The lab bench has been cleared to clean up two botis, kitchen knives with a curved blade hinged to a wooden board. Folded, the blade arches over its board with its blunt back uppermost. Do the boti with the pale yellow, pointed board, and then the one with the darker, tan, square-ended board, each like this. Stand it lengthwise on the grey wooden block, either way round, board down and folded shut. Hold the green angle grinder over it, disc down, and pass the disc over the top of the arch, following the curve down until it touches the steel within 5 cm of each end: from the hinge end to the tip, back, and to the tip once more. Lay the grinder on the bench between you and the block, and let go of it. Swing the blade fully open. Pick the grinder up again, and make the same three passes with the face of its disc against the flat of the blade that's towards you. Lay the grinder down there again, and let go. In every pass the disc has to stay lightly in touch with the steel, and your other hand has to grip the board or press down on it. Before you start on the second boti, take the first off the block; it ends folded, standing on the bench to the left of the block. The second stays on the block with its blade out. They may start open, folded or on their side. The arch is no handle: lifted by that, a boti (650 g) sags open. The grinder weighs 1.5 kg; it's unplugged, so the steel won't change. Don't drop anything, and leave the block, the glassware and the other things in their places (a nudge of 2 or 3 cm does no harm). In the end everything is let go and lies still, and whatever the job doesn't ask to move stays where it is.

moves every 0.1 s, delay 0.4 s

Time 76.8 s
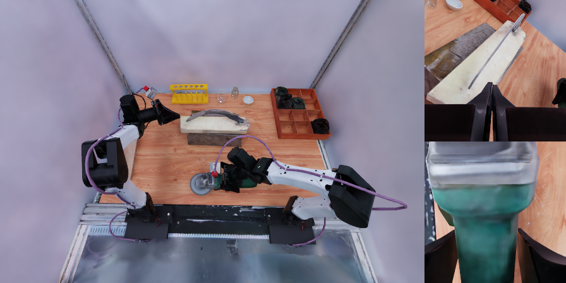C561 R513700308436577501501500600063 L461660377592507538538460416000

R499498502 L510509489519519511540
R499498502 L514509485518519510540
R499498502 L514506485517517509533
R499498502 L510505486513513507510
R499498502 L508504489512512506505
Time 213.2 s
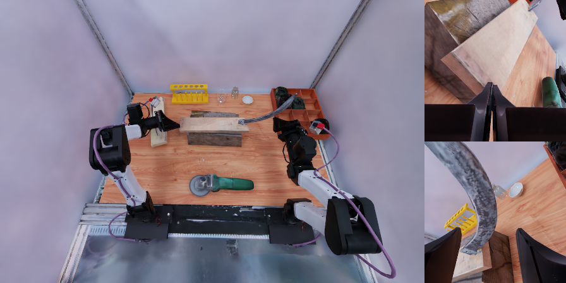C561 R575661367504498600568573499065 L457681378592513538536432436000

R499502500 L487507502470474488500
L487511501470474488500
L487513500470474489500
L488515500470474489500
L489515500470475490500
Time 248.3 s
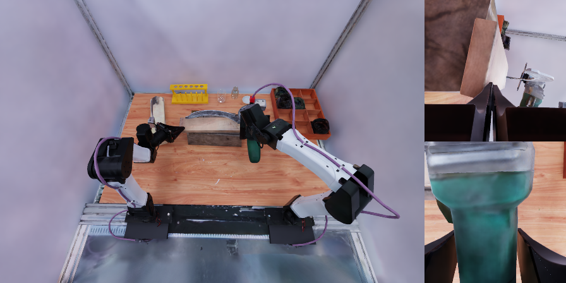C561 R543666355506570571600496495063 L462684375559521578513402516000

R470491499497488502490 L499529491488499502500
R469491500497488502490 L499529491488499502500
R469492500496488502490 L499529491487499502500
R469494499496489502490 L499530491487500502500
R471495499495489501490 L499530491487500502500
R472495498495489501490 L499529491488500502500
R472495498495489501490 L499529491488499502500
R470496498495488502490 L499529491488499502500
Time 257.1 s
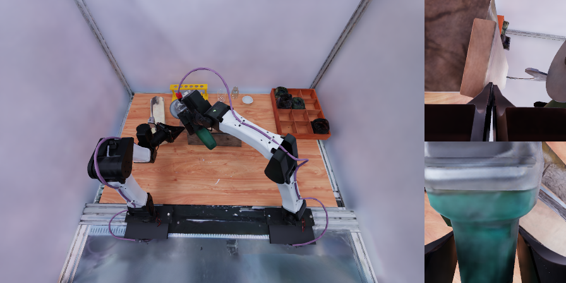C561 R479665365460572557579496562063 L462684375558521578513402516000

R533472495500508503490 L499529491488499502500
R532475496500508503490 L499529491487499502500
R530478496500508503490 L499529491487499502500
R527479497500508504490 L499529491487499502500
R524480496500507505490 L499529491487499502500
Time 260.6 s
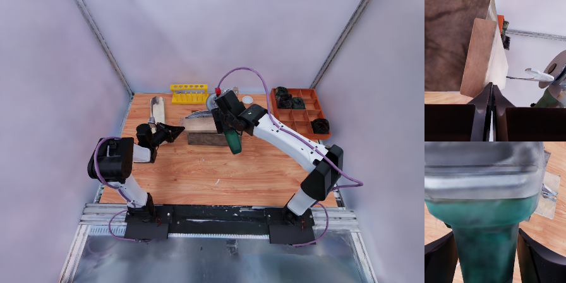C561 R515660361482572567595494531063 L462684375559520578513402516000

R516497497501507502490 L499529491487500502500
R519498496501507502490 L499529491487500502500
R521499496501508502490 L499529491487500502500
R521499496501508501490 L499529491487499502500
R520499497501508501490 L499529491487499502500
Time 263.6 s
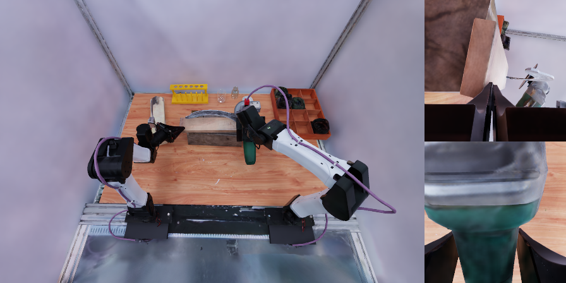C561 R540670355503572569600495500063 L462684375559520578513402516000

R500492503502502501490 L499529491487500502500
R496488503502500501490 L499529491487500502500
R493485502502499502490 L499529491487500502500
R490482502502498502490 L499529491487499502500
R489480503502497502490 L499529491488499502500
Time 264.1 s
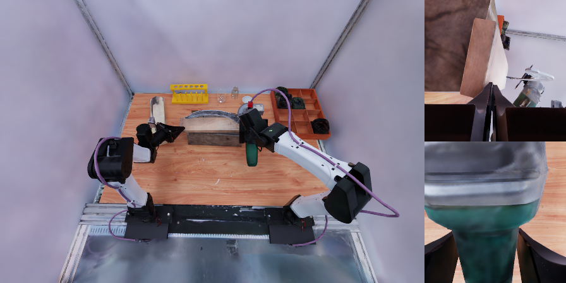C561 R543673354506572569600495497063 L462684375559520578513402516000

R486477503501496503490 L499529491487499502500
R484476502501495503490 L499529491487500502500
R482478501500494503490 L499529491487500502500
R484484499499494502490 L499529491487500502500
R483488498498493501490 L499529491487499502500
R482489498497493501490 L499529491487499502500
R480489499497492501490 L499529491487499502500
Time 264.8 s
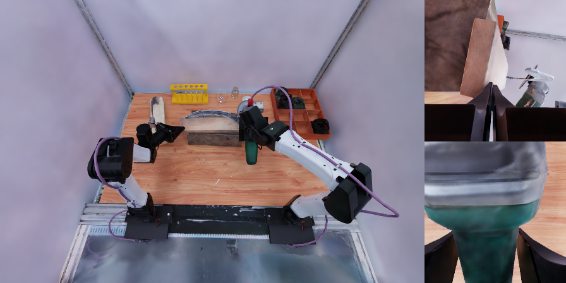C561 R542669355504571570600497497063 L462684375559520578513402516000

R478488500497492501490 L499529491487500502500
R476489502498492501490 L499529491488500502500
R476491502497492501490 L499529491487500502500
R476492501497491501490 L499529491487499502500
R477492500496491501490 L499529491487499502500
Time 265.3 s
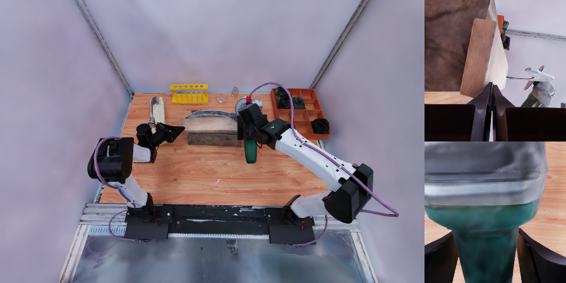C561 R539665355501571571600497501063 L462684375559520578513402516000

R477491500497491501490 L499529491488499502500
R476491501497491501490 L499529491487500502500
R475492502497491501490 L499529491487500502500
R474493502497491501490 L499529491487500502500
R474494502497491502490 L499529491487499502500
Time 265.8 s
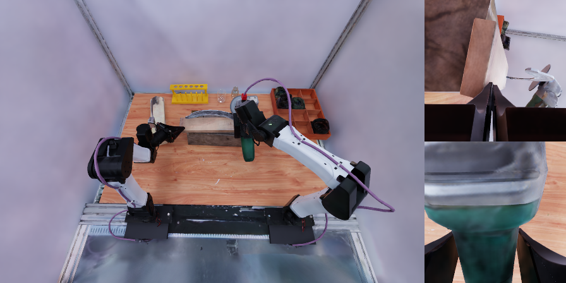C561 R535663355498571571600497507063 L462684375559520578513402516000

R474494501497491502490 L499529491487499502500
R474493501497490502490 L499529491487499502500
R473492501498490502490 L499529491487500502500
R472491502498490502490 L499529491487500502500
R472491501498490502490 L499529491487500502500
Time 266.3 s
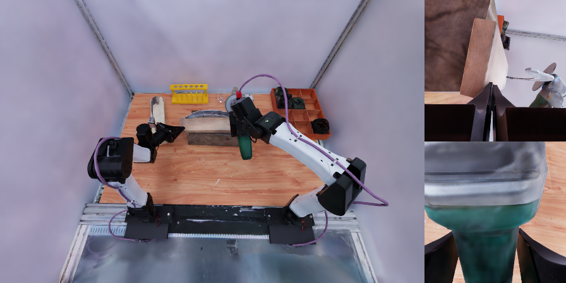C561 R531661356494571570599496512063 L462684375559520578513402516000

R475493501498492503490 L499529491487499502500
R476493501498492503490 L499529491487499502500
R476494501499492503490 L499529491488499502500
R474493503499491504490 L499529491487500502500
R471492503499491504490 L499529491487500502500
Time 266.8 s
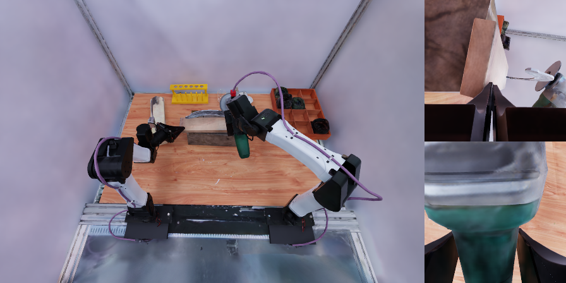C561 R526659357490572569598495518063 L462684375559520578513402516000

R470491504500490505490 L499529491487500502500
R468489505500490505490 L499529491488499502500
R469489504500490506490 L499529491488499502500
R468488506501490506490 L499529491487499502500
R468489505501490506490 L499529491487500502500
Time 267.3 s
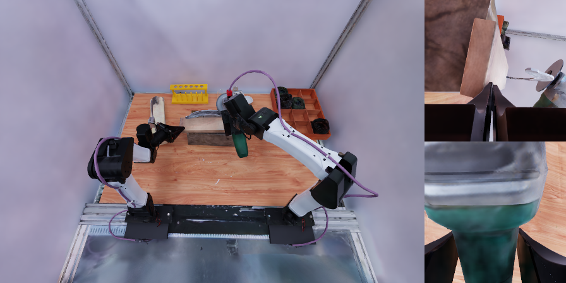C561 R524659358488572568597495522063 L462684375559520578513402516000

R467488505501490507490 L499530491487500502500
R466488506501490507490 L499529491487500502500
R465488505502490507490 L499529491487499502500
R465487505502490507490 L499529491487499502500
R464487504502490508490 L499529491487499502500
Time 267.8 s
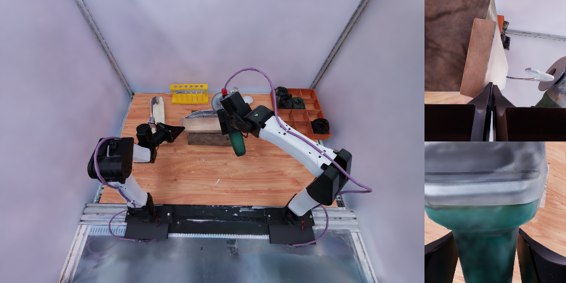C561 R520659359485572567596495527063 L462684375559520578513402516000

R463487504501489508490 L499529491487500502500
R463487505502489508490 L499529491487500502500
R463486505502489508490 L499529491487500502500
R463487504502489508490 L499529491487499502500
R462486504502489509490 L499529491488499502500
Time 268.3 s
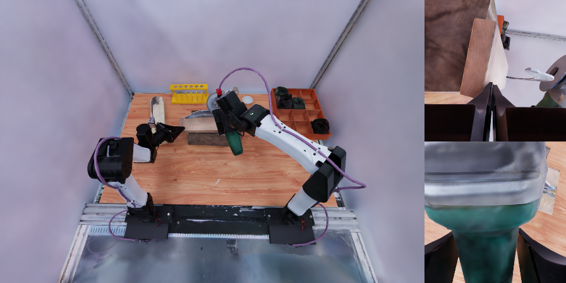C561 R516659360482573566595495532063 L462684375559520578513402516000

R461485503502489509490 L499529491487499502500
R464485503502490509490 L499529491487500502500
R464485502501490509490 L499529491487500502500
R463487501501490509490 L499529491487500502500
R462488500500489508490 L499529491487499502500
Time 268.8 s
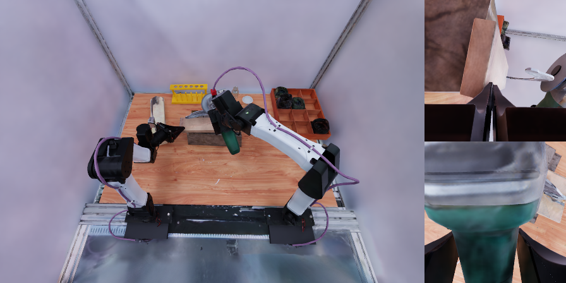C561 R511660361478573564592494538063 L462684375558520578513402516000

R462490499500489508490 L499529491487499502500
R461491497499488507490 L499529491487500502500
R462492496499488507490 L499529491487500502500
R462492496499488507490 L499529491488500502500
R463493494498488507490 L499529491487499502500
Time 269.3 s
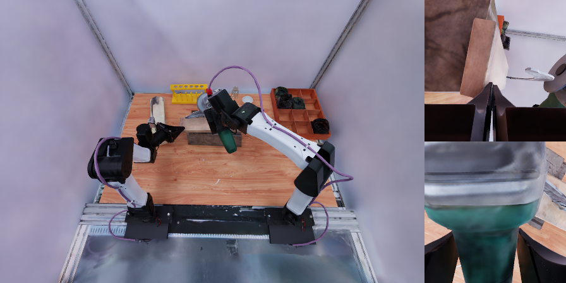C561 R507659361475573564591495541063 L462684375558520578513402516000

R466494494498489507490 L499529491487499502500
R465494494498489506490 L499529491487499502500
R465494494498488506490 L499529491487500502500
R463494495498488506490 L499529491487500502500
R464494494497488506490 L499529491487500502500
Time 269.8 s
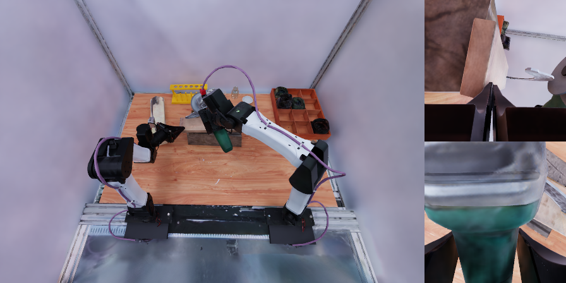C561 R501659362472572563589495546063 L462684375558520578513402516000

R465494494497488506490 L499529491487499502500
R466493493497488506490 L499529491487499502500
R467493492497488506490 L499529491487499502500
R467493491497488506490 L499529491487500502500
R467492491497488506490 L499529491487500502500
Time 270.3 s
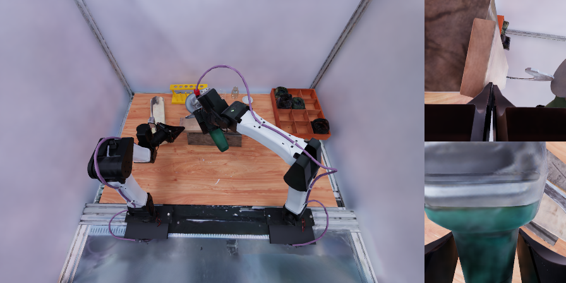C561 R496660362469572562587495550063 L462684375558520578513402516000

R467493491498488507490 L499529491487500502500
R467492492498489507490 L499529491488499502500
R467491493499489508490 L499529491487499502500
R465491495499489508490 L499529491487499502500
R465490495499489508490 L499529491487500502500
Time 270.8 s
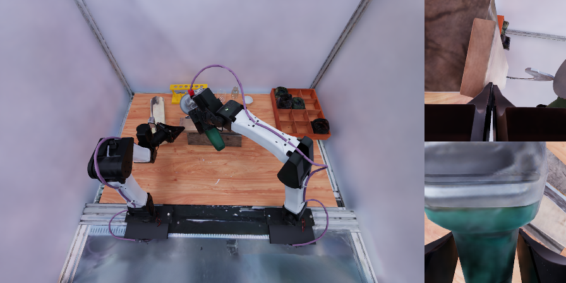C561 R491661363466573559584495554063 L462684375558520578513402516000

R464489495500489509490 L499529491488500502500
R464489495500488509490 L499529491487500502500
R464488494500488509490 L499529491487500502500
R462487495500488510490 L499529491487499502500
R465486496500489510490 L499529491487499502500
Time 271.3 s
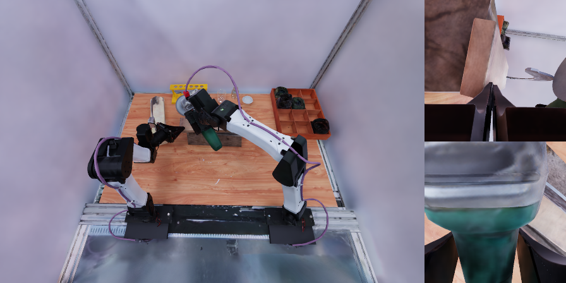C561 R487662364464573558582495557063 L462684375558520578513402516000

R466486495500489510490 L499529491487499502500
R466485495501489511490 L499529491487500502500
R465486495501489511490 L499529491487500502500
R466486495501489511490 L499529491487500502500
R467480494502490512490 L499529491487500502500
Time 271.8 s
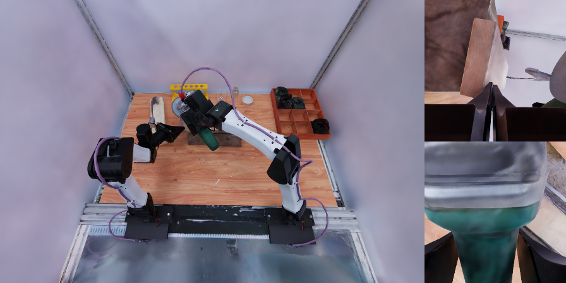C561 R483665364462574556579494561063 L462684375558520578513402516000

R469474493502491512490 L499529491488499502500
R471469492503491513490 L499529491487499502500
R471464493503492514490 L499529491487499502500
R473462493504492514490 L499529491487500502500
R473458493504492514490 L499529491487500502500
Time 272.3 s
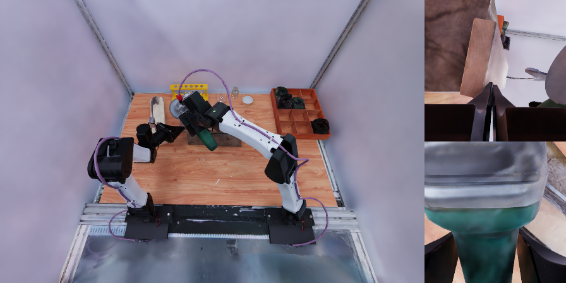C561 R481667364461574555577494563063 L462684375558520578513402516000

R474456492505492515490 L499529491487500502500
R474453492505492515490 L499529491487499502500
R476456492505492514490 L499529491487499502500
R478453491505493514490 L499529491488499502500
R480450491505493514490 L499529491487500502500
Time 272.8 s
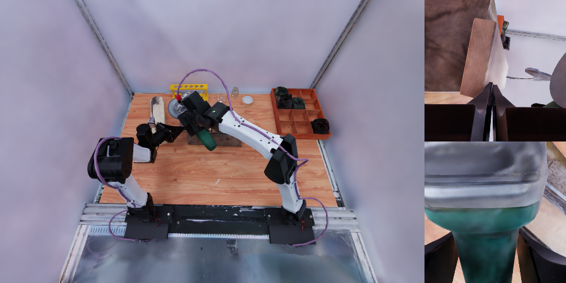C561 R479665364460573555577494564063 L462684375558520578513402516000

R481447491505494513490 L499529491487500502500
R483445491505494513490 L499529491487500502500
R484444490505495513490 L499529491487500502500
R485448491504495512490 L499529491487499502500
R488452489503496510490 L499529491488499502500
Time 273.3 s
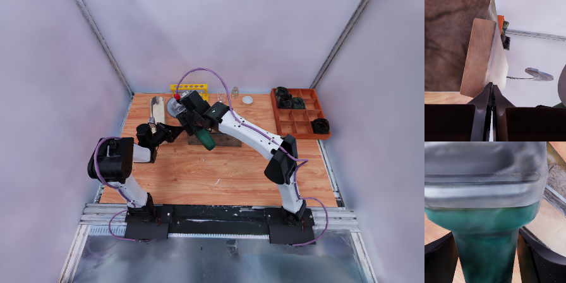C561 R478664364458572556577495564063 L462684375558520578513402516000

R489457489503496510490 L499529491487499502500
R487464491503496510490 L499529491487500502500
R486472491502495509490 L499529491487500502500
R486473491502495509490 L499529491487500502500
R485472492502495510490 L499529491487500502500
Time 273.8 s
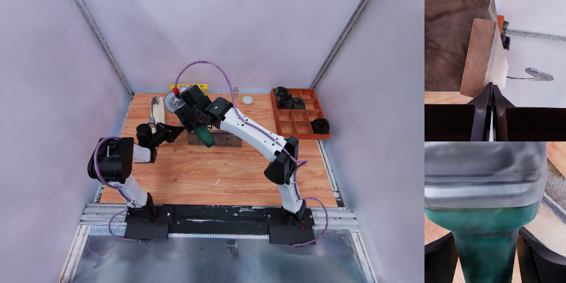C561 R478655363456569558577495564063 L462684375558520578513402516000

R484472492502495510490 L499529491487499502500
R484471493502495510490 L499529491487499502500
R485473494502496510490 L499529491487499502500
R487479497502496509490 L499529491487500502500
R491489500501498507490 L499529491487500502500
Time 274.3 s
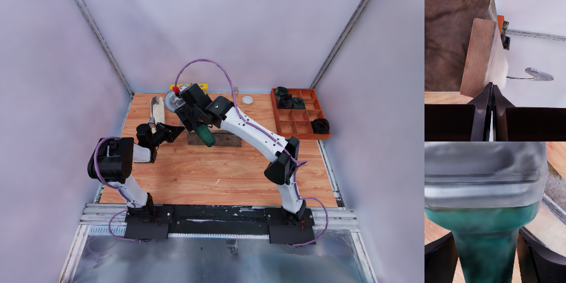C561 R478654363457569558577494564063 L462684375558520578513402516000

R495494502501499505490 L499529491488500502500
R497494504502500504490 L499529491487499502500
R498494505502501503490 L499529491487499502500
R498494506503501503490 L499529491487499502500
R498494506503501503490 L499529491487500502500
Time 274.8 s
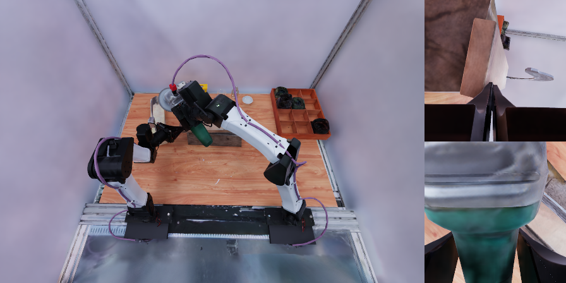C561 R475649360451567556574499567063 L462684375558520578513402516000

R501493495503495503490 L499529491487500502500
R504492483503489502490 L499529491487500502500
R511493472503484501490 L499529491487500502500
R515489468503481500490 L499529491487499502500
R514488469504480501490 L499529491487499502500
R512491470503479500490 L499529491487499502500
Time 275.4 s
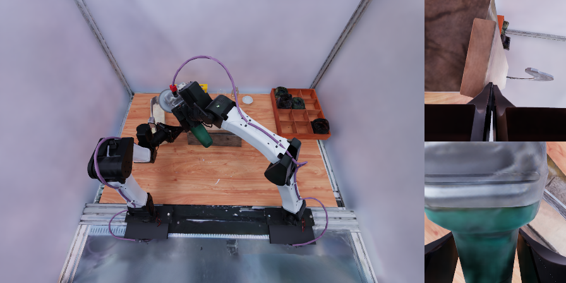C561 R476650358451568554573499568063 L462684375558520578513402516000

R512499468502478498490 L499529491487500502500
R512509467500478496490 L499529491487500502500
R514520465498477494490 L499529491487500502500
R515526463497477492490 L499529491488499502500
R515530462496476491490 L499529491487499502500
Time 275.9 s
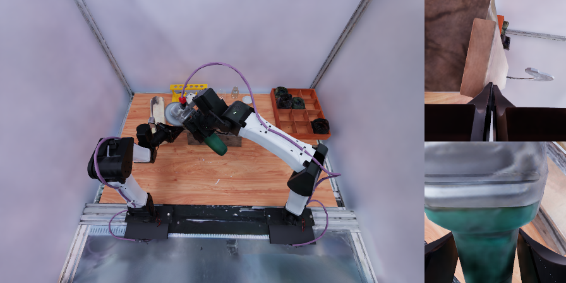C561 R487649345446572543561498579063 L462684375558520578513402516000

R508526470496480493490 L499529491487499502500
R508528469495480494490 L499529491487500502500
R508530468494480494490 L499529491487500502500
R512535464493479493490 L499529491487500502500
R508533468493481493490 L499529491487500502500
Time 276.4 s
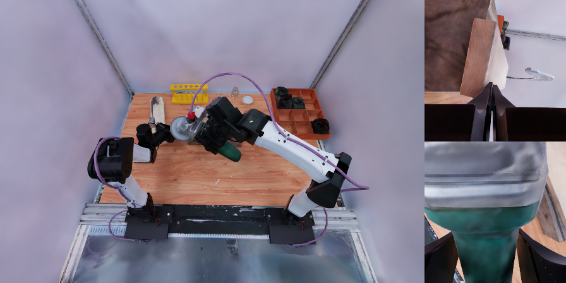C561 R498652334444576532544495590063 L462684375558520578513402516000

R507537466492480493490 L499529491487499502500
R508541465492479493490 L499529491487499502500
R511547462491478493490 L499529491487499502500
R508543466491480493490 L499529491487500502500
R504545470491482495490 L499529491487500502500
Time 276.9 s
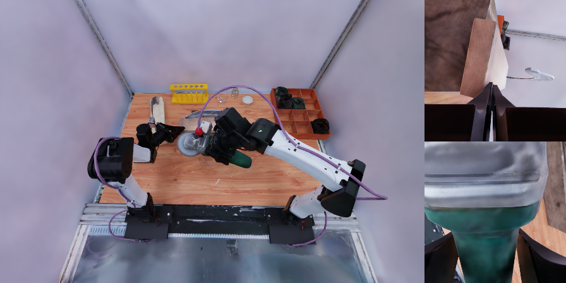C561 R506658325445580523530493595063 L462684375558520578513402516000

R499548473491483496490 L499529491487500502500
R498550474491484497490 L499529491487500502500
R497557475491486496490 L499529491487499502500
R494559478491488497490 L499529491487499502500
R492557481491490498490 L499529491487499502500
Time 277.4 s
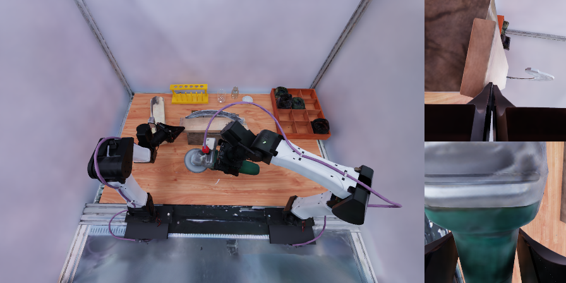C561 R513669316448584514515493599063 L462684375558520578513402516000

R490551483491491499490 L499529491487500502500
R490544485492492499490 L499529491487500502500
R489540485492492500490 L499529491487500502500
R490538485491492499490 L499529491487499502500
R492537484490492497490 L499529491487499502500
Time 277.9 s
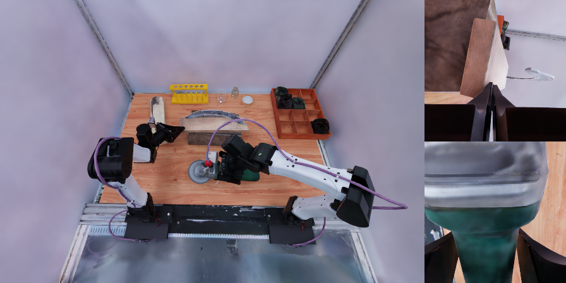C561 R515683313450586510510494599063 L462684375558520578513402516000

R495534483490493496490 L499529491487499502500
R495534482489493496490 L499529491487500502500
R496536482489493495490 L499529491487500502500
R498538481488493494490 L499529491487500502500
R498540481488493494490 L499529491487500502500
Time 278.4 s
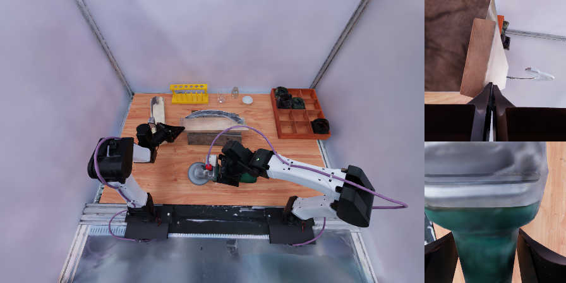C561 R514689313447584512510492599063 L462684375558520578513402516000

R498540481488493494490 L499529491487499502500
R498538481488493494490 L499529491487499502500
R498534481488493493490 L499529491487499502500
R498532481488493494490 L499529491487500502500
R498530481488493494490 L499529491487500502500
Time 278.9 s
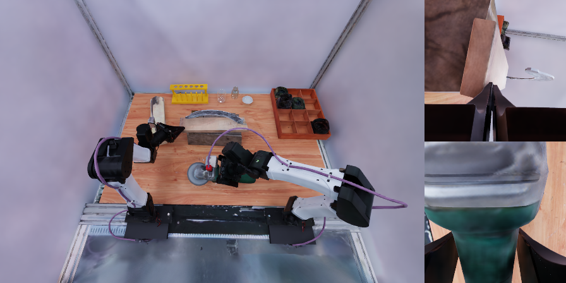C561 R513691313445583513509491599063 L462684375558520578513402516000

R498530481488493494490 L499529491487500502500
R499529482489493494490 L499529491487500502500
R501525483490494494490 L499529491487499502500
R502518487492495496490 L499529491487499502500
R503511491495497497490 L499529491487499502500
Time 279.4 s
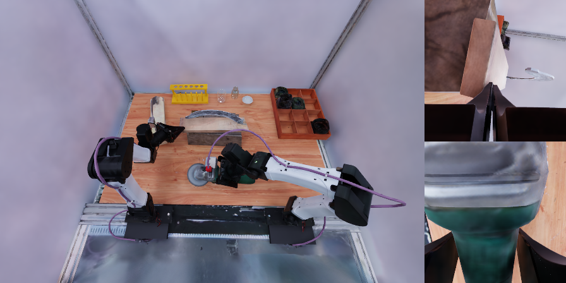C561 R513693313446583512509492599063 L462684375558520578513402516000

R503505495497499498490 L499529491487500502500
R502501498 L499529491487500502500
R502501499 L499529491487500502500
R502501499 L499529491487500502500
R502505499 L499529491487499502500
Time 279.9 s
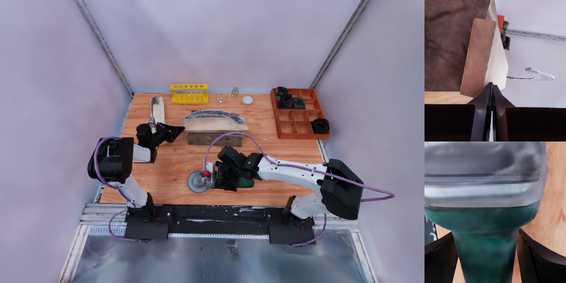C561 R512700309449586502503500600063 L462684375558520578513402516000

R502509499 L499529491487499502500
R502513499 L499529491487499502500
R502515499 L499529491487500502500
R502516500 L499529491487500502500
R501515500 L499529491487500502500
R499513501 L499529491487499502500
R499512501 L499529491487499502500
